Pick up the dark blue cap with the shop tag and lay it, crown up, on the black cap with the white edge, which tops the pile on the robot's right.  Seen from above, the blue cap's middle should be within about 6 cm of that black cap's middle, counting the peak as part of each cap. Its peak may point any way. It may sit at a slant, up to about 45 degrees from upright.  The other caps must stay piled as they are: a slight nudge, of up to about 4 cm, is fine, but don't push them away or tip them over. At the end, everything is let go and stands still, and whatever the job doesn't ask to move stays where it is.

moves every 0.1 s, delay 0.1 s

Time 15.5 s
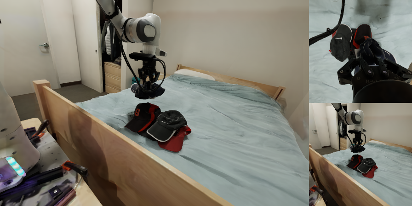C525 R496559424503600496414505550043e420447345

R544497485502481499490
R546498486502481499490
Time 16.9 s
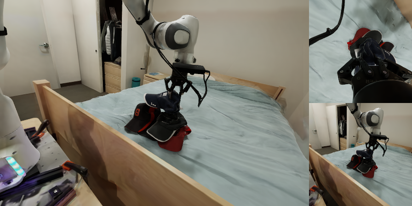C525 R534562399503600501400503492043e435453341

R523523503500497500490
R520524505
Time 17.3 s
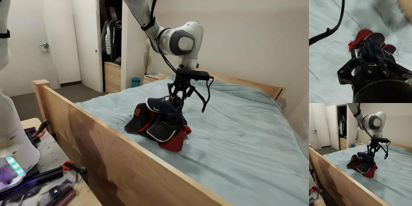C525 R537567397502600500401502489043e439456342

R520518504
R519516504
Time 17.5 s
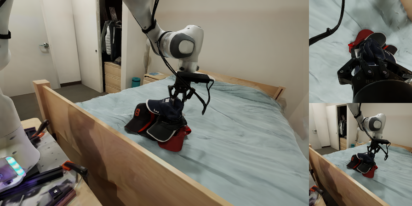C525 R538569397501600500401501489043e441457342

R518514504
R518514504
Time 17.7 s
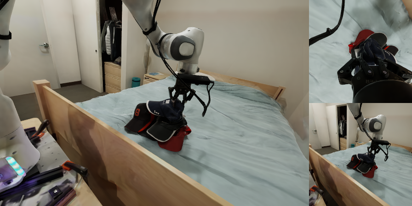C525 R539571396501600500401501489043e442458343

R518514504
R517512505
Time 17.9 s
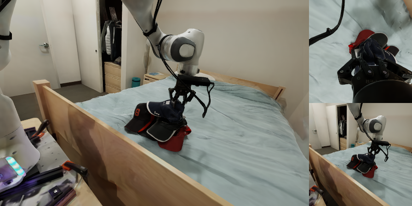C525 R539572396501600500401501489043e442458343

R516510506
R514508506
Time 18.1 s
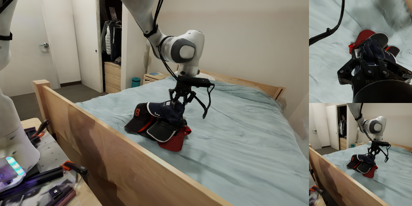C525 R540573396501600500401501489043e443459343

R514507506
R512506505
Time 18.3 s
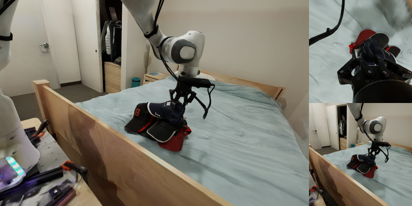C525 R541574396502600501401502489043e443460343

R508504504
R504502503
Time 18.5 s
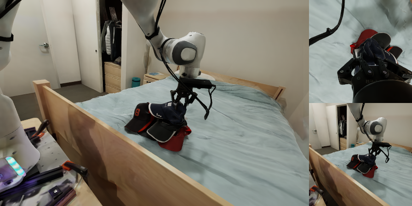C525 R543575397503600501401503488043e445461344

R501500502
R499499501
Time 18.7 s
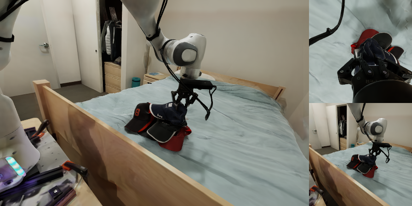C525 R544575397503600501401503488043e445462344

R498498500
R498499499
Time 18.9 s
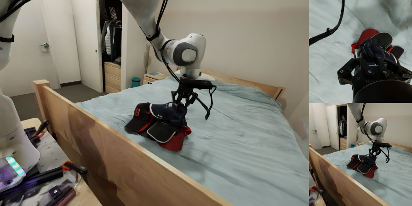C525 R544575397503600501401503488043e445462344

R498499499
R498499498
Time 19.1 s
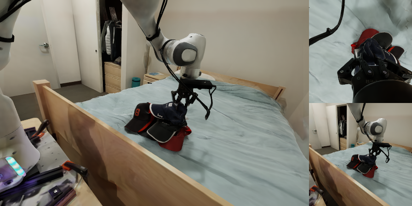C525 R544575398503600501401503488043e445462345

R498499499
R498499499
R498499499
R498499499
R498498499500500500540
R498498499500500500540
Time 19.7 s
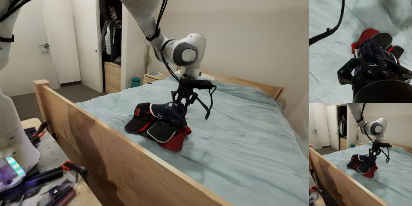C525 R544575397503600501401503488043e445462344

R498497499500500500540
R498496499500500500538
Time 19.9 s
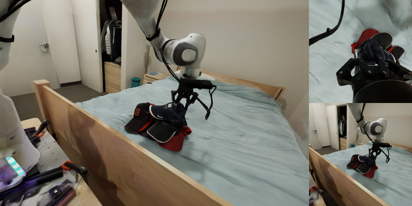C525 R544575397503600501401503488055e445462344

R497486499500500500529
R496476498500500500520
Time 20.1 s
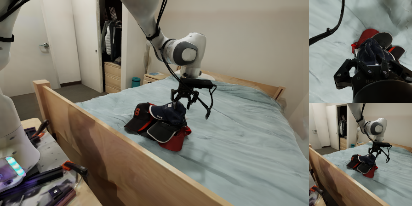C525 R544574398504600501401504488072e445461344

R495454497500500501511
R493435497
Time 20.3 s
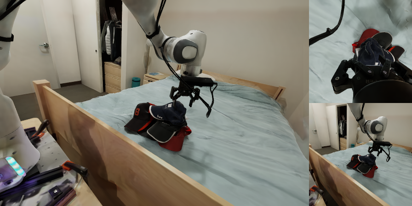C525 R544571398504600502401505488087e444460344

R493422497
R493416497
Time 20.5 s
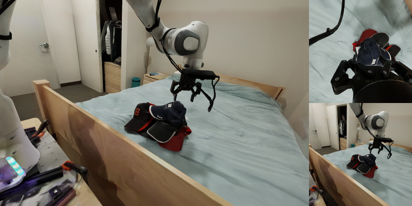C525 R544562397504600502401504488088e441457342

R494442498
R496470498
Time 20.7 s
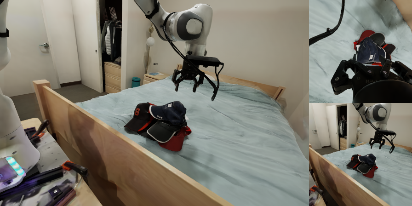C525 R543548397505600502401505489088e437454341

R498494499
R500506499
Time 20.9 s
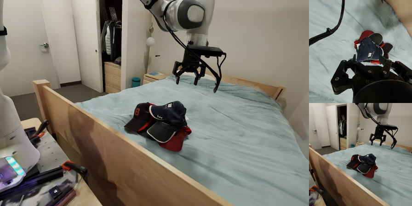C525 R542542397505600503401505488088e435452340

R501508499
R501507500
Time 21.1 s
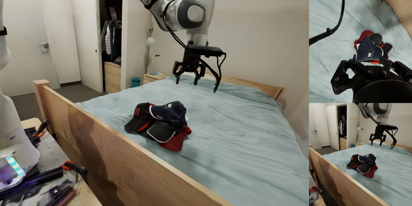C525 R542543397504600502401505488088e435453340

R502504500
R503501501
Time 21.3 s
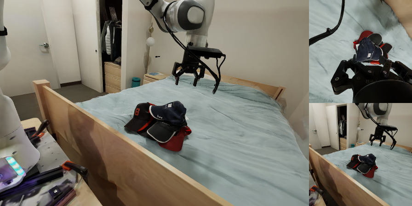C525 R542544397503600502401504488088e436453340

R503499501
R502498500
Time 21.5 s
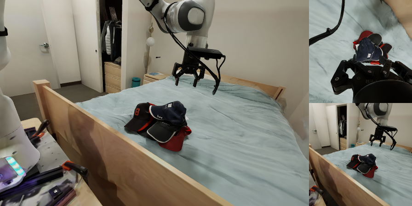C525 R542544397503600502401503488088e436453340

R501499500
hold
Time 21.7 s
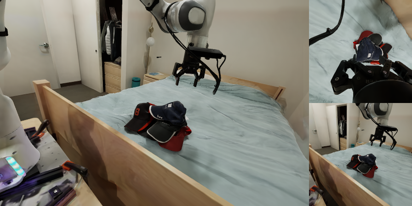C525 R542544397503600502401503488088e436454340

hold
hold
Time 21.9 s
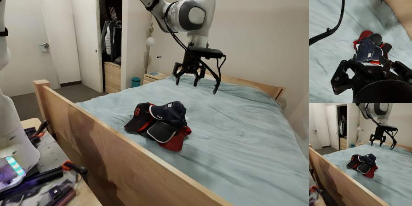C525 R542544397503600502401503488088e437454340

hold
hold
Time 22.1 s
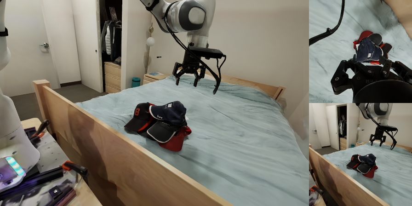C525 R542544397503600502401503488088e437454340

hold
hold
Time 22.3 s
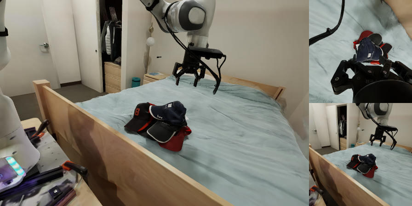C525 R542544397503600502401503488088e437454340

hold
hold
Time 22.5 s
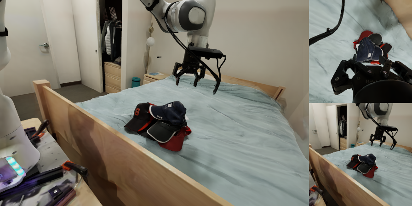C525 R542544397503600502401503488088e437454340

hold
hold
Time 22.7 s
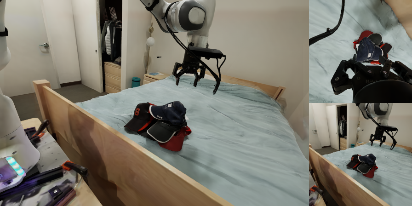C525 R542544397503600502401503488088e437454340

hold
hold
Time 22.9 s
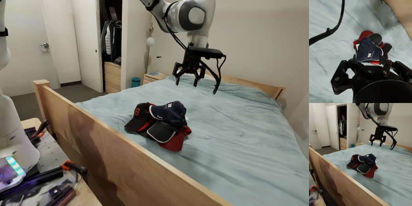C525 R542544397503600502401503488088e437454340

done
